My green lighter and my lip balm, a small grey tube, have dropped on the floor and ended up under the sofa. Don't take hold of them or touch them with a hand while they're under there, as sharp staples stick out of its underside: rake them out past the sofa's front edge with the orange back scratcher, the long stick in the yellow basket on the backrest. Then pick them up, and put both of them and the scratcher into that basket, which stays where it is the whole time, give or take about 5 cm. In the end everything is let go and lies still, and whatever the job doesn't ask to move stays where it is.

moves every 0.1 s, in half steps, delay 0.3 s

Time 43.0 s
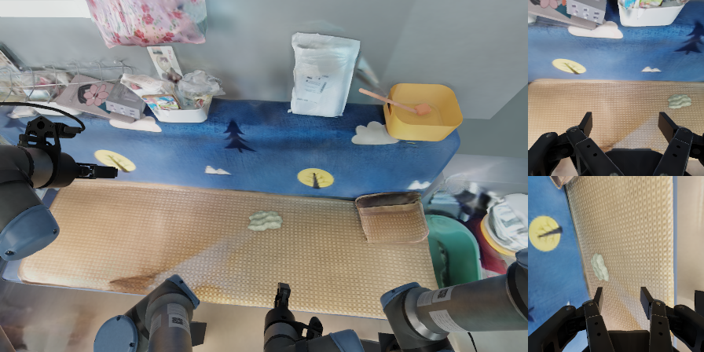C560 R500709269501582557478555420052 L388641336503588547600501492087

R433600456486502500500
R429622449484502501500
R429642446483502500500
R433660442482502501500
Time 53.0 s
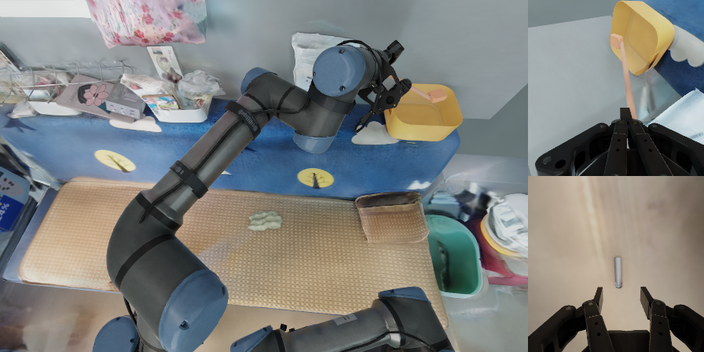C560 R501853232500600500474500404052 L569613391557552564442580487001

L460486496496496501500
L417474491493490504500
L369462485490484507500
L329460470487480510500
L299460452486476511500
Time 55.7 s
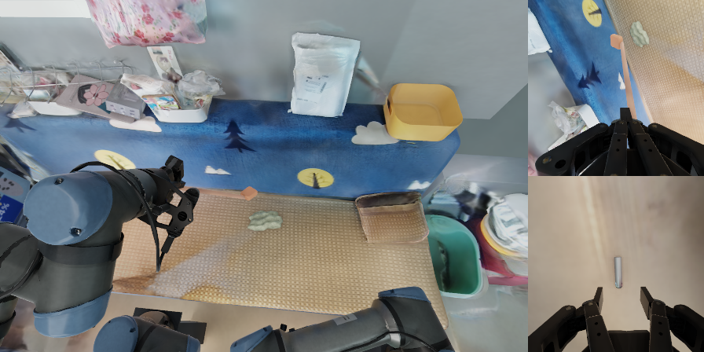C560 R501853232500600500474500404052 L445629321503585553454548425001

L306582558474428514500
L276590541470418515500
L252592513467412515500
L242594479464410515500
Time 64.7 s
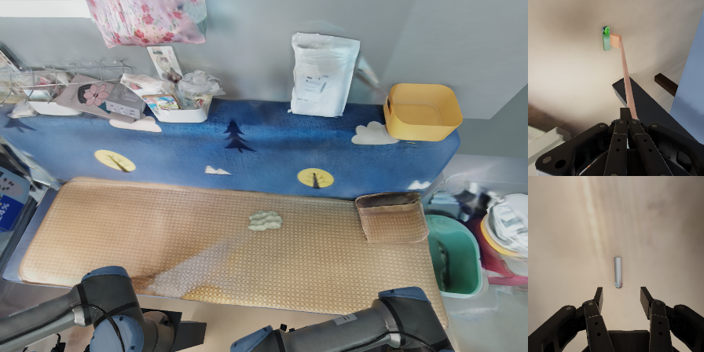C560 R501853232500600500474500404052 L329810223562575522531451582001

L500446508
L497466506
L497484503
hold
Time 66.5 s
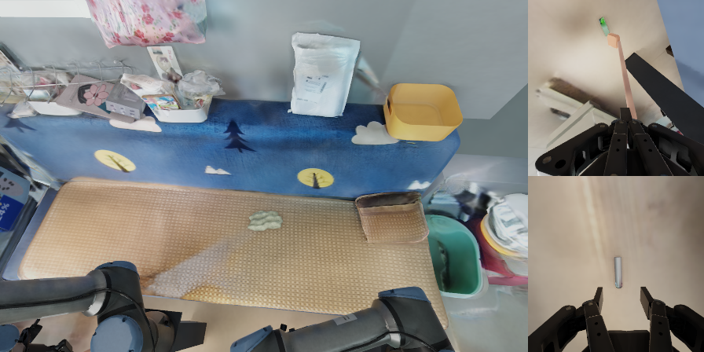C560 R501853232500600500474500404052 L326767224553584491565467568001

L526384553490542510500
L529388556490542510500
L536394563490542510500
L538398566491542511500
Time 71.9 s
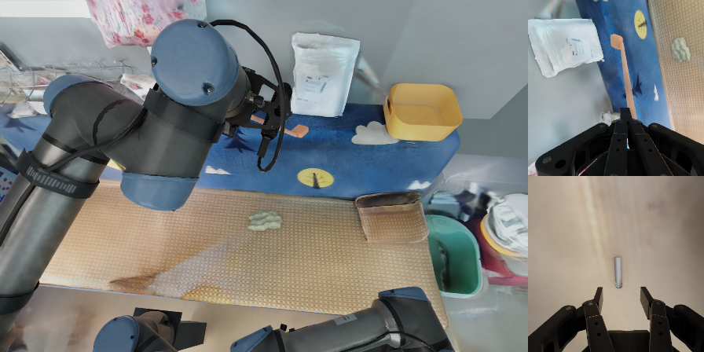C560 R501853232500600500474500404052 L495603359512579560459559431001

L730540612531550489500
L708544589530546491500
L680548566527538491500
L645544547524532493500
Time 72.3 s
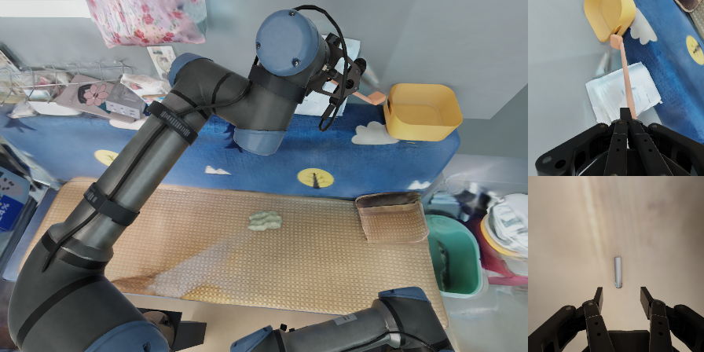C560 R501853232500600500474500404052 L535606383537566565447573456001

L608538529520524495500
L565524515511516497500
L530512505504506499500
L508504500
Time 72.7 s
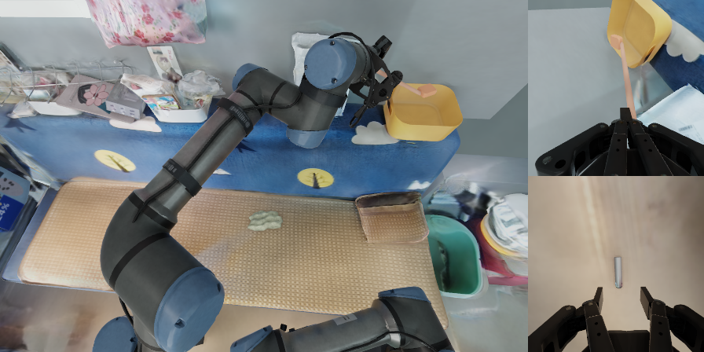C560 R501853232500600500474500404052 L566614395555553565444581482001

L503504500
L503504500
L503504500
hold
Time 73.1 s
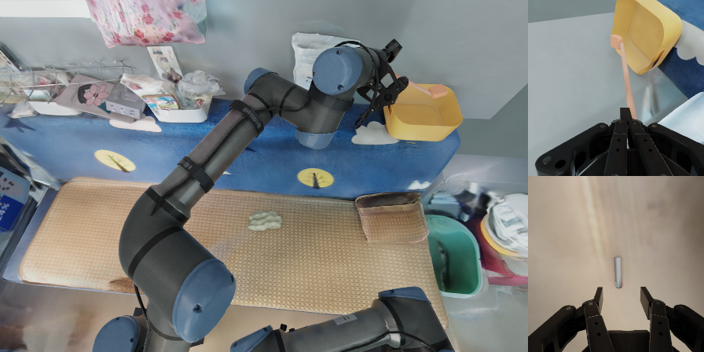C560 R501853232500600500474500404052 L571616396558550564444582488001

hold
hold
hold
L503532509
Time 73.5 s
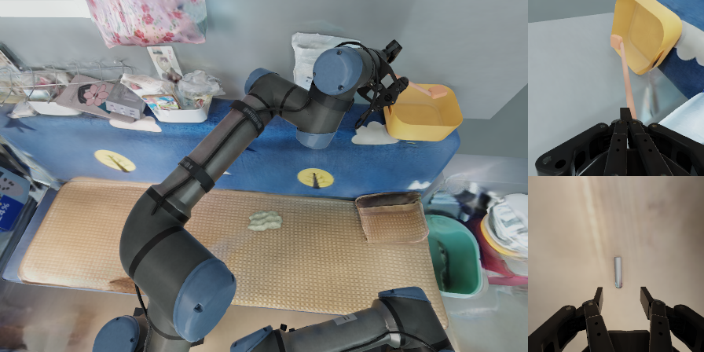C560 R501853232500600500474500404052 L572616396558550564444582487001

L505604526499500496500
L502670537499500493500
L495662532499500493500
L495588515
L497524506
hold
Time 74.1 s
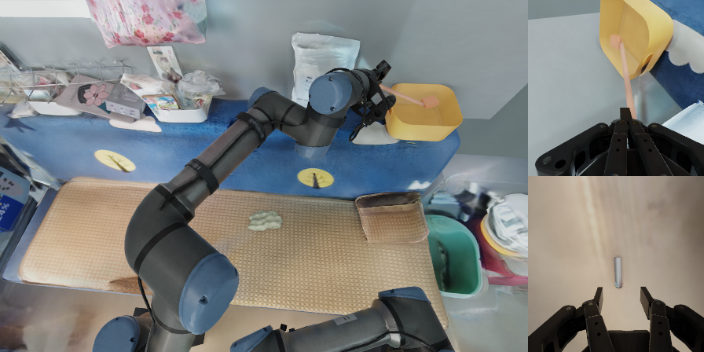C560 R501853232500600500474500404052 L573635400560548564446583487001

hold
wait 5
L500500500500500500540
L499500499500500500540
L500498497500500500540
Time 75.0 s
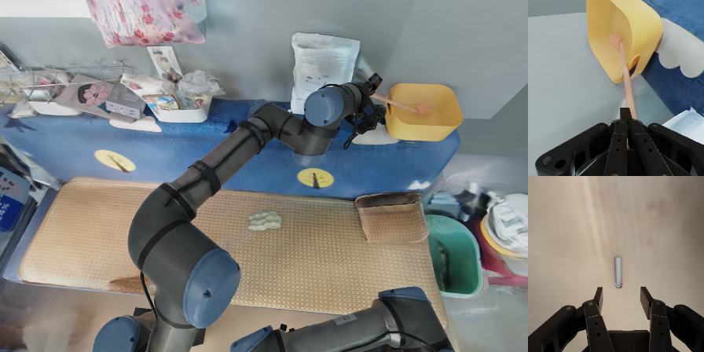C560 R501853232500600500474500404052 L572642402560548564447584487001

L499498496500500500538
L497490491501500501526
L496486484501500501514
L492476469
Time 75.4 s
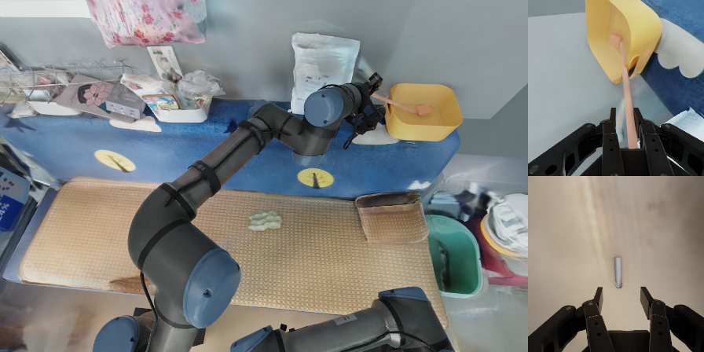C560 R501853232500600500474500404052 L572643401560548564447584487032

L488468456
L486460447
L487460449
L491468459
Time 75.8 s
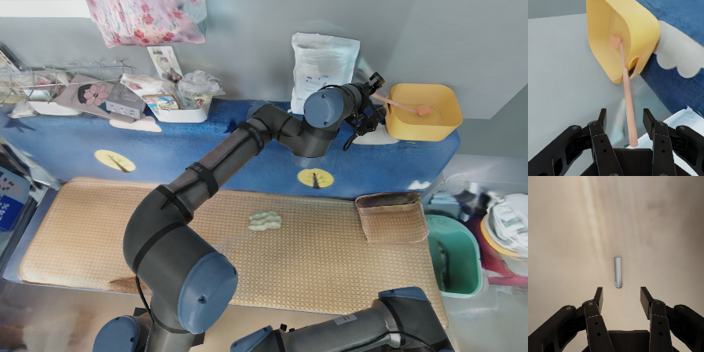C560 R501853232500600500474500404052 L571641398560548564446583487052

L492476469
L498488483
L499492490
L501496496
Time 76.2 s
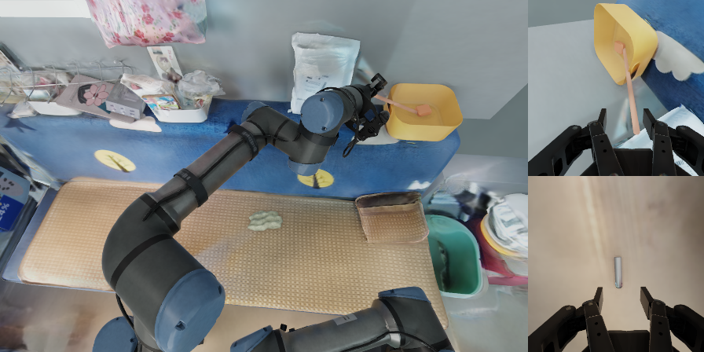C560 R501853232500600500474500404052 L568635391560548564446583487052

L501496496
L501496496
L500496497
hold
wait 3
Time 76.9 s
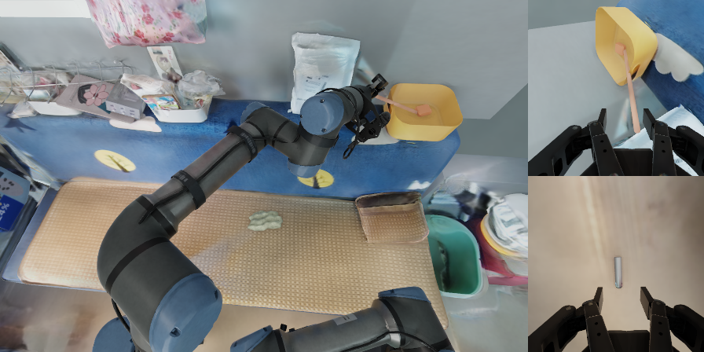C560 R501853232500600500474500404052 L568634389560548564446583487052

L489498503499498499500
L456490512496492496500
L406478524490482493500
L352468534485472490500
L307462533479464487500
L268464524476456481500
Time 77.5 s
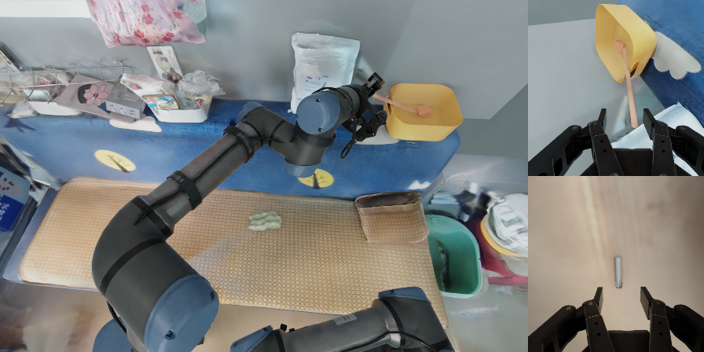C560 R501853232500600500474500404052 L564633390559548565448584484052

L240470506474448478500
L219480482472442474500
L211494456472438471500
L210516426472434468500
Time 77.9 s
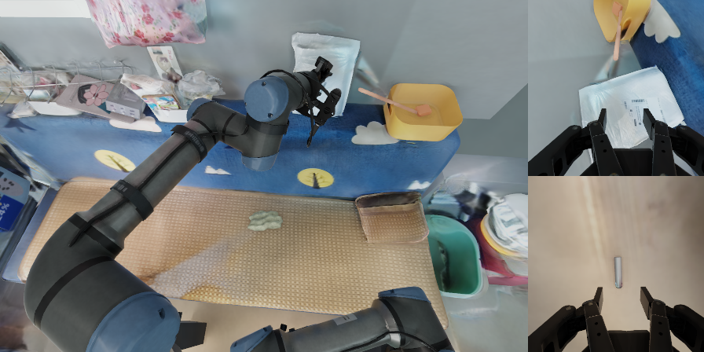C560 R501853232500600500474500404052 L528626395547552571462585462052

L225536401474430467500
L244558377475428466500
L268576362480428464500
L295596356482428464500
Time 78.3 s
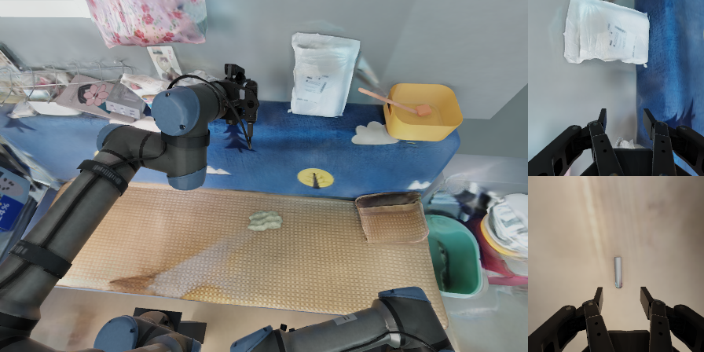C560 R501853232500600500474500404052 L469627383525560576504578438052

L328610355485430464500
L359620361487432466500
L385624372489438469500
L409620391492444472500
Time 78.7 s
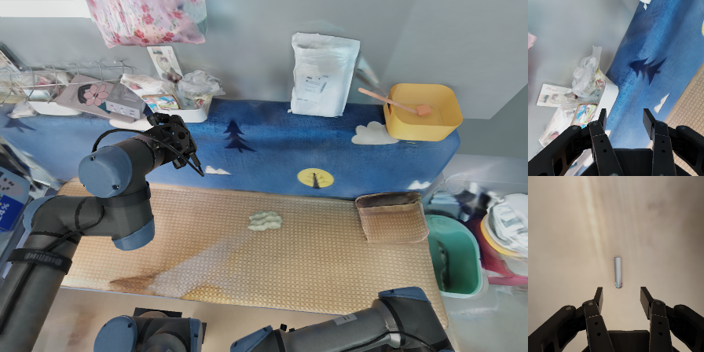C560 R501853232500600500474500404052 L434641360507565576544566439052

L430610409495452474500
L449594430498460480500
L464574448497470486500
L478546468497482491500
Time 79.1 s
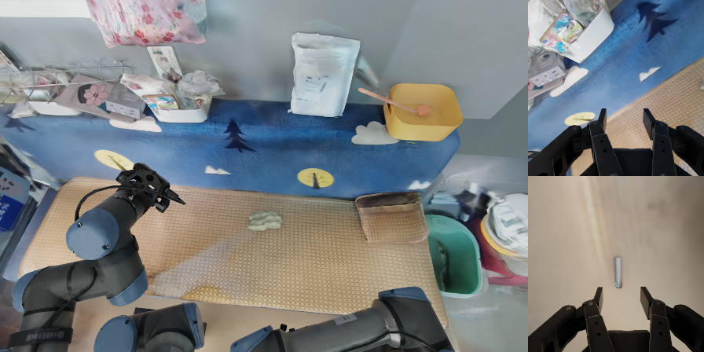C560 R501853232500600500474500404052 L414663338492570571575551459052

L490520487499492496500
L497504497
hold
hold
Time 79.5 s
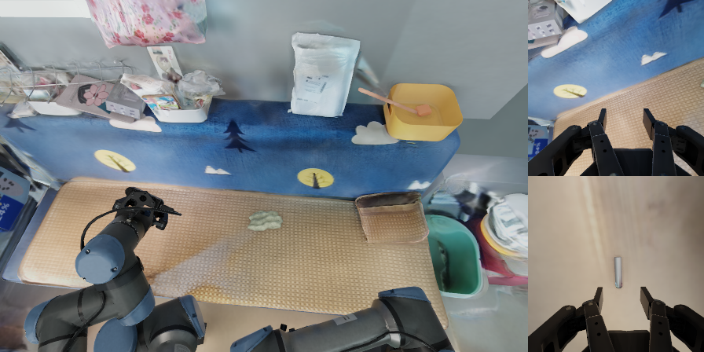C560 R501853232500600500474500404052 L407675329486572568586544472052

hold
L493504504499498499500
L470516512496492499500
L436534523489482497500
L398554529482472495500
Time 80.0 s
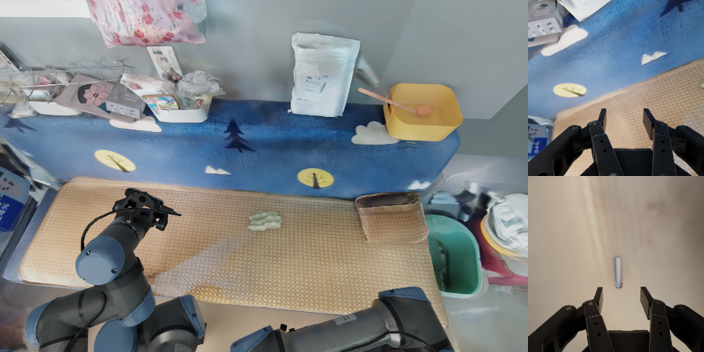C560 R501853232500600500474500404052 L407676328485572568586543473052

L365574527475462491500
L336590519472454488500
L310608502471448484500
L294626476469444480500
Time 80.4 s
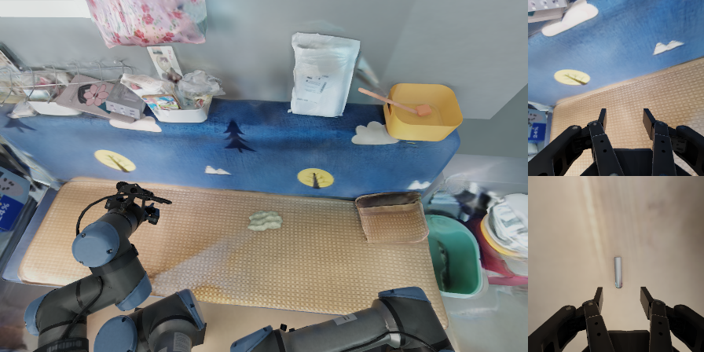C560 R501853232500600500474500404052 L394682332479577560590539480052

L286640445468440475500
L288654412467438471500
L300662379470436468500
L323672348472434465500
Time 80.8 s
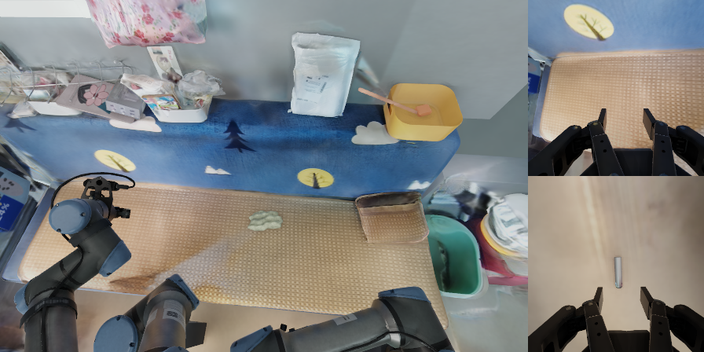C560 R501853232500600500474500404052 L355706330473591532596526509052

L358672326475434463500
L392672313478436460500
L429664310484440460500
L463654317488444462500
